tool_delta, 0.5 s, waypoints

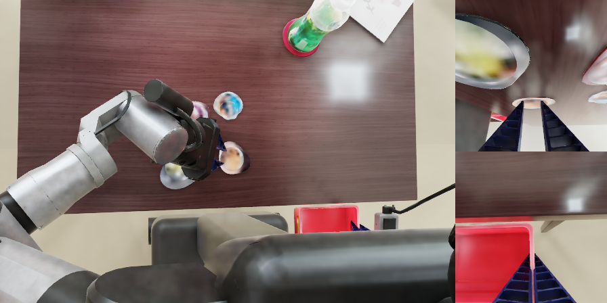R 474 896 -115, -2 85 52, 100 0 3, 5. L 144 852 43, 52 85 -11, 21 0 98, 27. Camera 865, 18 98 6, 98 -18 0

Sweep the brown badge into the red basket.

R500500500500500500495 L478501514503500505500
